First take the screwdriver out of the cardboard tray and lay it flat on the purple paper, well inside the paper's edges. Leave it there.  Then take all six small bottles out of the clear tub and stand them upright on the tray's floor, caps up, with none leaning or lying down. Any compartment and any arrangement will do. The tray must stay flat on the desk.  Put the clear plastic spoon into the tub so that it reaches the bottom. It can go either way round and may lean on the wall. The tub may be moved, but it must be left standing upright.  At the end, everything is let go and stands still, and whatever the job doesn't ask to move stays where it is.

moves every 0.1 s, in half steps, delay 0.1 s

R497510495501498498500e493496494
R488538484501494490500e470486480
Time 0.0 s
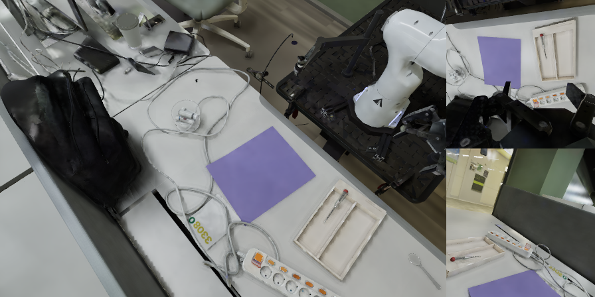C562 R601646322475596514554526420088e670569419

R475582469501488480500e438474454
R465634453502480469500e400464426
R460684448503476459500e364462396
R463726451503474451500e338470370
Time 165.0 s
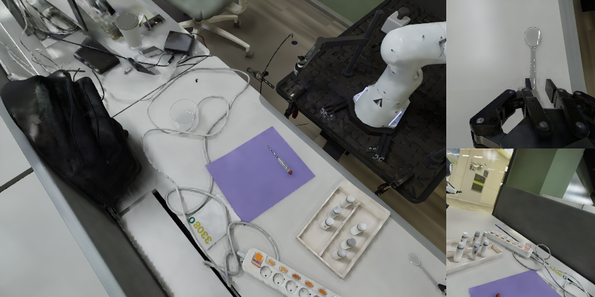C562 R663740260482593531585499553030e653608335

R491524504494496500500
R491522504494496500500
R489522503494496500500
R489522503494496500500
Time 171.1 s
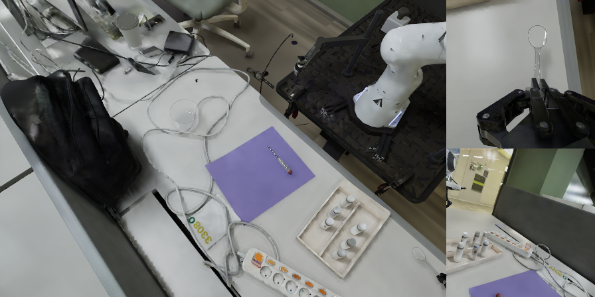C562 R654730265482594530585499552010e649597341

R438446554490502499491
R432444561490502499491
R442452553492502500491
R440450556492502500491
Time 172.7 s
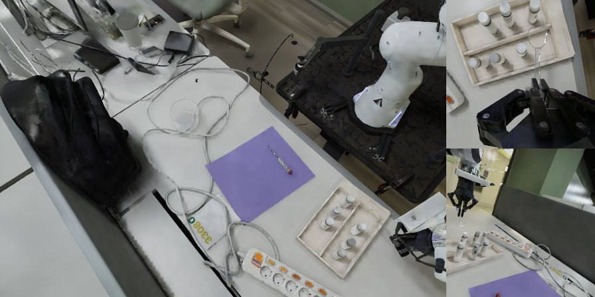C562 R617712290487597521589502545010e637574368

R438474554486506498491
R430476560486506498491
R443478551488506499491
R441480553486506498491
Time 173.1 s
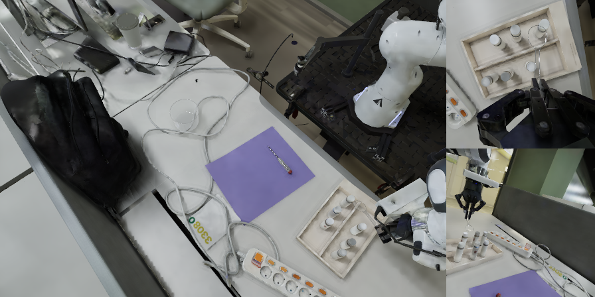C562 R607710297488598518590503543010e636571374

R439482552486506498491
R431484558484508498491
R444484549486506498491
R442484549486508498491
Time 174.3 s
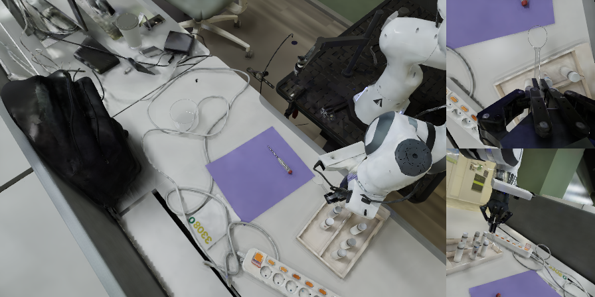C562 R577709318491599507594507533010e631567387

R445486543485510496491
R436488547482510497491
R448488540484508498491
R446488541484508498491
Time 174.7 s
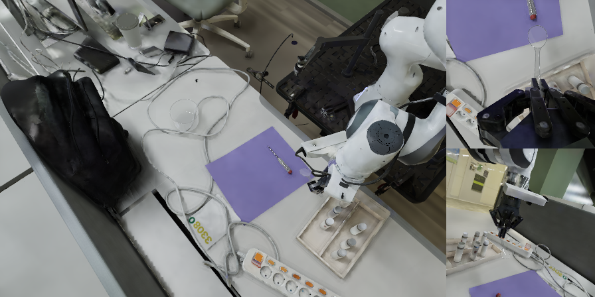C562 R567708324492600502595507529010e629566390

R443488543484510498491
R434486547482510497491
R446488539484510498491
R444488541484510498491
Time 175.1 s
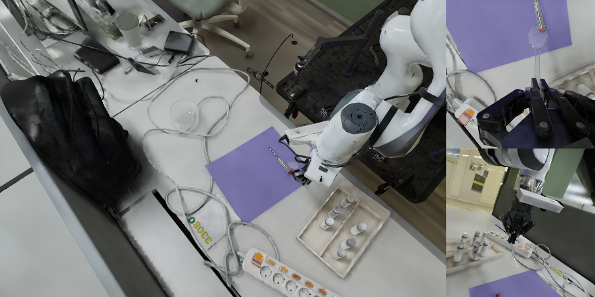C562 R558708331494600498596507526010e627566392

R440490540484510498491
R428490545484510498491
R437490535487508501491
R430492537487508501491
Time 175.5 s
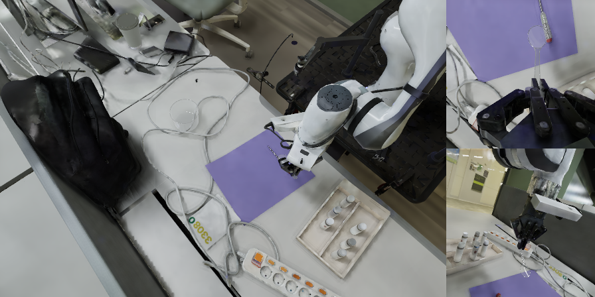C562 R550707338495600492597506522010e626566393

R424494536487510501491
R415496541487510501491
R427500534489508501491
R424500538490508499491
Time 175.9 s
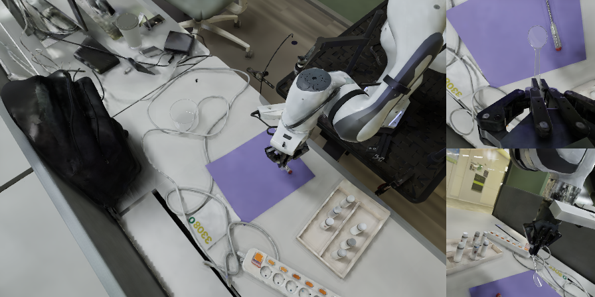C562 R541705345495599487598507518010e624567393

R421500539490510497491
R414498543488510497491
R429498535490508497491
R426498536490508497491
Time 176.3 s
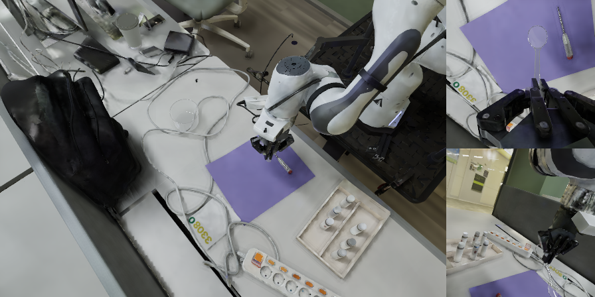C562 R530705351495598483599508514010e620568391

R424498538490508497491
R414498543488510497491
R429498535490508497491
R424498538490508497491
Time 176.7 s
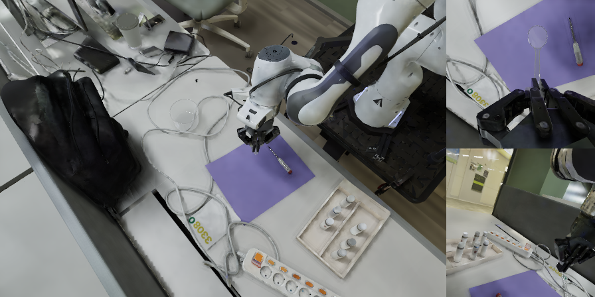C562 R521705358495598479599507510010e615570390

R422498537488508497491
R413496541486510496491
R425498534488508497491
R422498537490508497491
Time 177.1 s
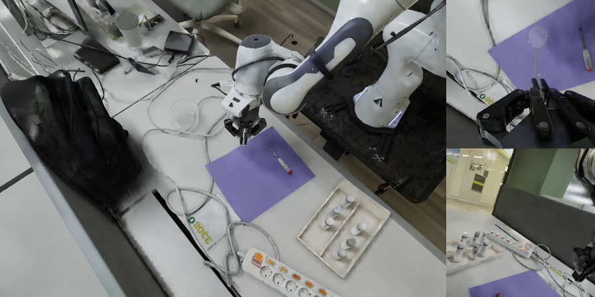C562 R511705364495597475600506506010e609573389

R417498538488508497491
R410496542486510496491
R423496533488508499491
R420496537490508499491
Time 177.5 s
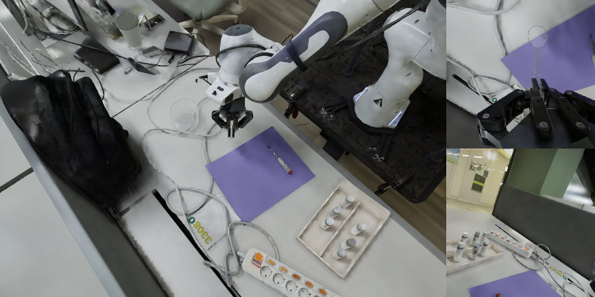C562 R502705371496596471600505502010e603576388

R416496536488508499491
R409496540486508498491
R421496533488508499491
R418498536488508499491
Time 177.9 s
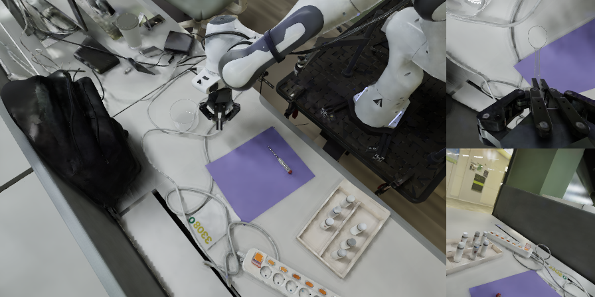C562 R492704378496594467600504498010e596581389

R414496535488508499491
R405494539485508500491
R420494530487506501491
R415496531487506501491e443554505
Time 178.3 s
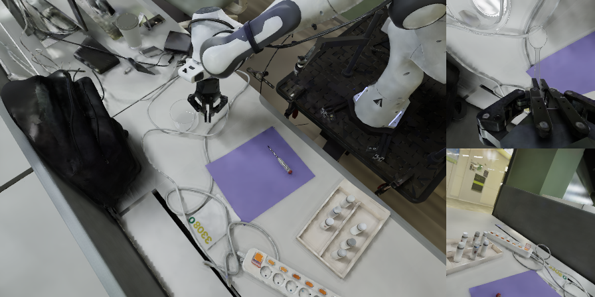C562 R483704385496593463600502494010e589586390

R413496533487508501491e440560509
R406494535487508501491
R417494532490506499491
R424496529490506499491
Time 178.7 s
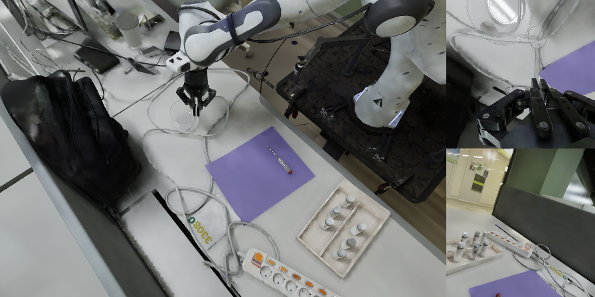C562 R473704391495591459600501490010e582592393

R430494523490506499491
R436494516492506500491
R443492512492506500491
R448490507492506500491
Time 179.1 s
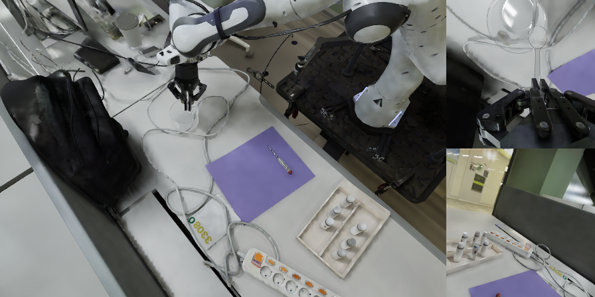C562 R466704396495590457599500489010e577598395

R456490503492506500491
R458490501494506500491
R463490499494506500491
R463488499494506500491
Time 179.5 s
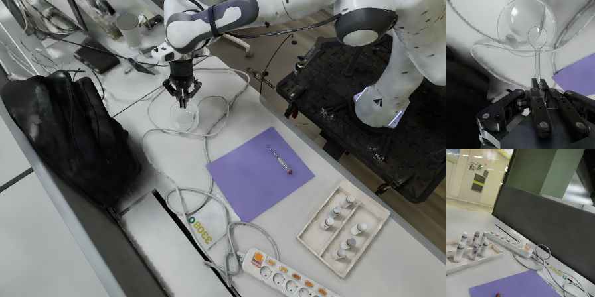C562 R463705398495590456599500488010e574601397

R466488497492504500491
R470488496492504500491
R475488493494504500491
R478490490494504500491
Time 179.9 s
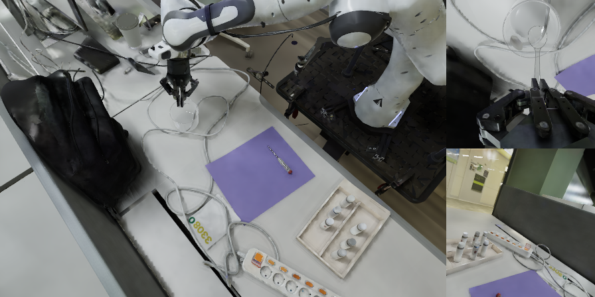C562 R461705400495589455599499488010e573604398

R481488487496504501491
R483488487496504501491
R485488488496504501491
R488490491
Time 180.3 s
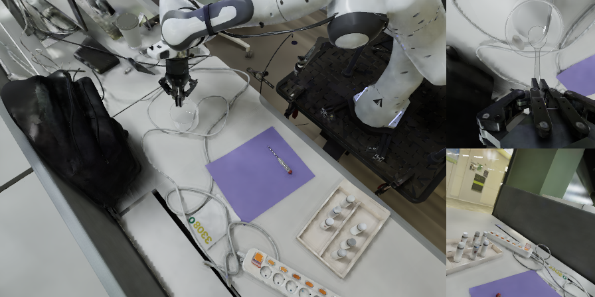C562 R459704399494589454599500487010e572604399

R491494496
R496498499
hold
hold
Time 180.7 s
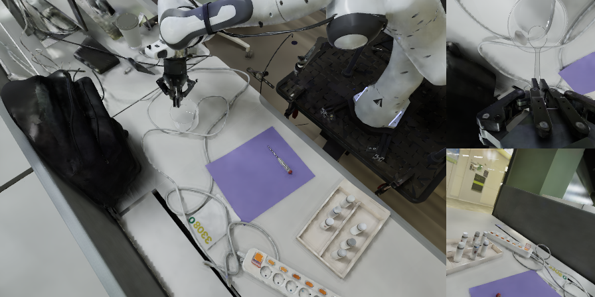C562 R458703398494588453599500486010e571605399

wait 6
R501528504
R502558509
R501568511
R499584518
R496592524
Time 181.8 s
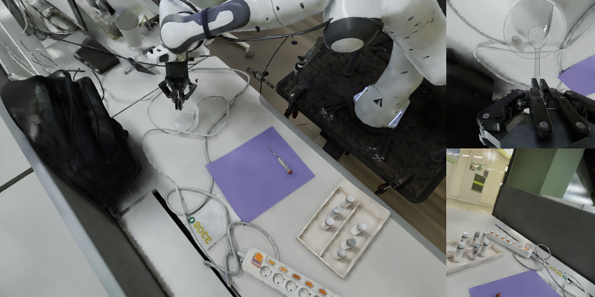C562 R460711399496588453599497486010e570608399

R491568518500500506491
R489562520500500506491
R487556519500498508491
R486544515500498508491
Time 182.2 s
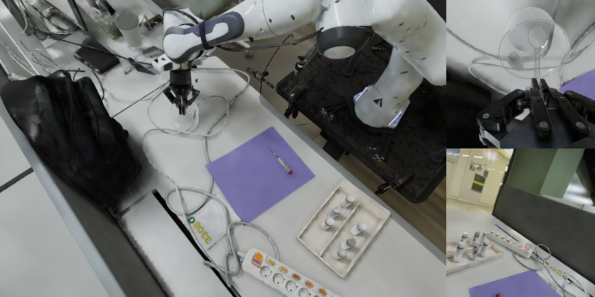C562 R461721401496588453599496485010e568613399

R487538509500498508491
R486524505500498506491
R485512500500498506491
R485506500500500506491
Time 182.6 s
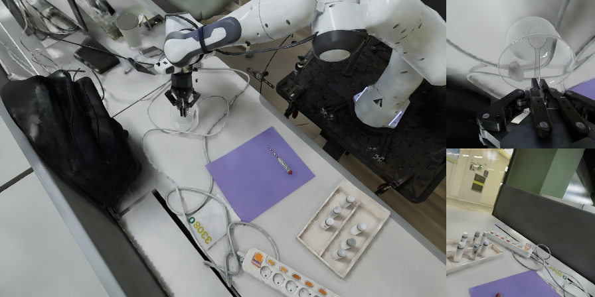C562 R461726403496588453599497486010e566616400

R487502501500500506491
R489504503500500506491
R491504502
R495502503501500504519
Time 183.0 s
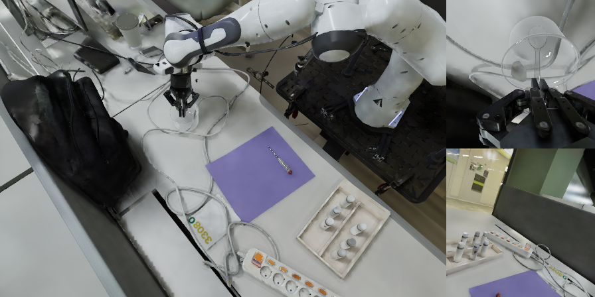C562 R459726403494588453599499486010e566616401

R498500501501500502519
R502500501500500500518
R502500499500498500509
hold
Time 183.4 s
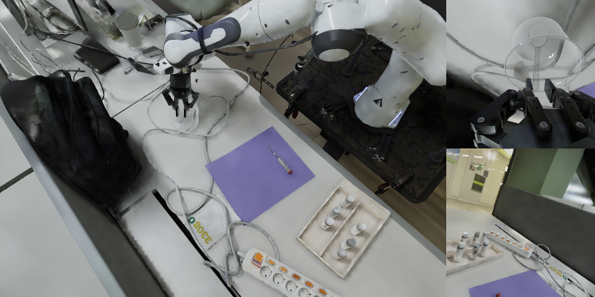C562 R458726403493588453599500486029e566616401

hold
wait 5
R507472514
R507444529
R508404531500500500509
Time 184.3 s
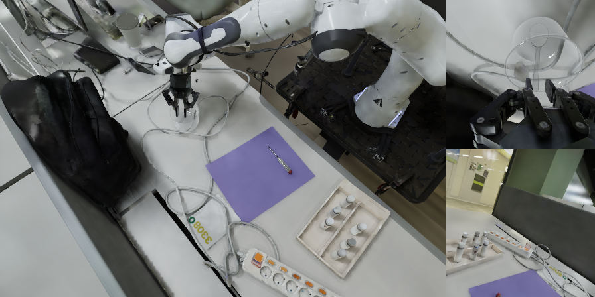C562 R458725404493588453599500486029e567615401

R513370530501500498509
R518344517501498496519
R521334508500500494512
R525378500500500492510
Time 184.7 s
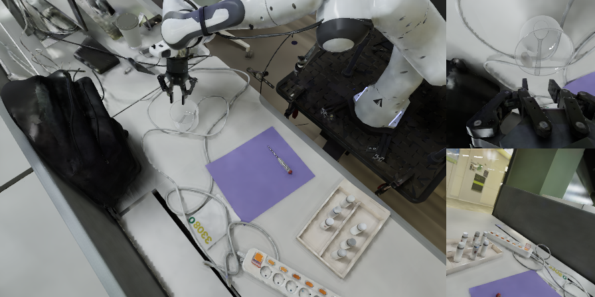C562 R456706408491587452599503487048e569609403

R525430498502502492500
R525476498502502492500
R525502498503502490500
R526508496503502490500
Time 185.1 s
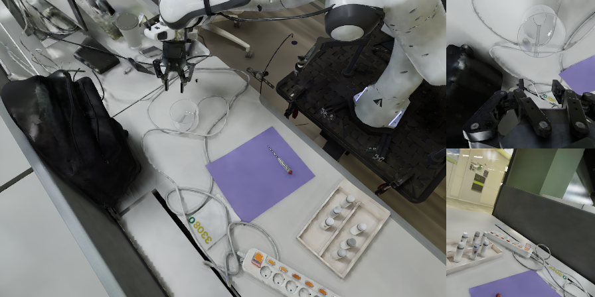C562 R457697408491587452599503487050e572604403

R521504497504502491500
R515500498503502495500
R511494499
R508492500
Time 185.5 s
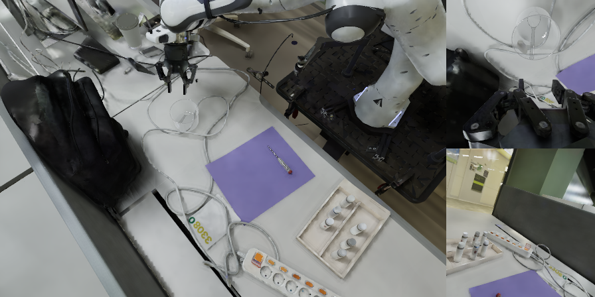C562 R459698407493588453599500486050e572603403

R506492502
R504494501
R502496501
hold
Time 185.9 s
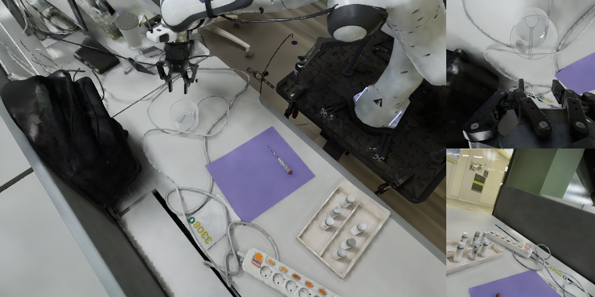C562 R460697408493588453599500486050e573602402

hold
hold
hold
hold
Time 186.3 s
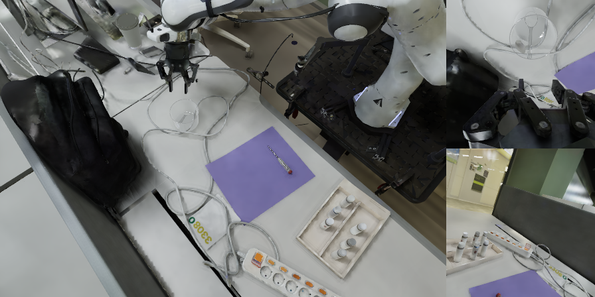C562 R460697407493588453599500485050e573602402

hold
hold
hold
hold
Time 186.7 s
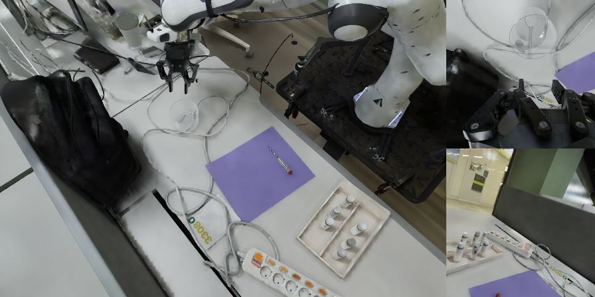C562 R460697407493588453599500485050e573602402

hold
hold
hold
hold
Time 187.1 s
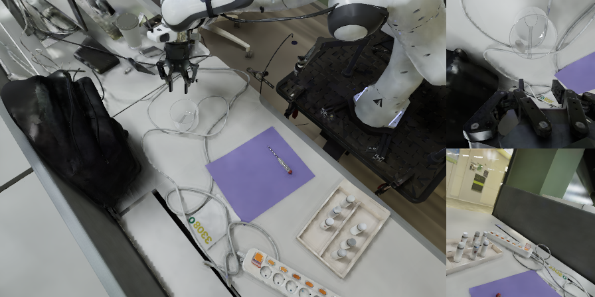C562 R460697407493588453599500485050e573602402

hold
hold
hold
hold
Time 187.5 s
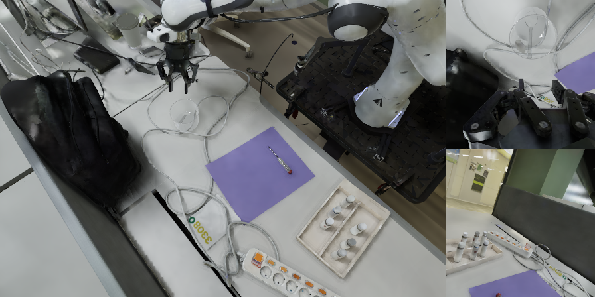C562 R460697407493588453599500485050e573602402

done
